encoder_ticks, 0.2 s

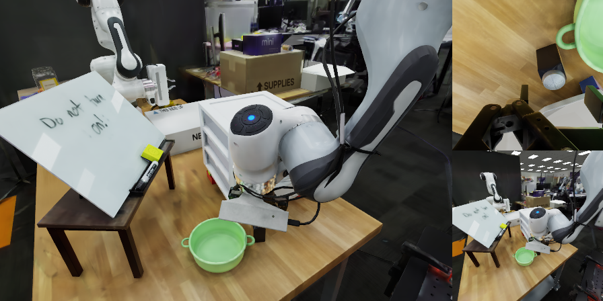R joints 4 19 12 -133 -47 146 117, 509 109 113, 17 -31 -94, 88 48 0, 65. Camera 204 510 594, 63 -60 -49, -70 -71 -4
2099,2261,2185,531,1517,3714,3380,65

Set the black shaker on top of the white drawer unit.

2107,2330,2154,559,1462,3754,3420,66
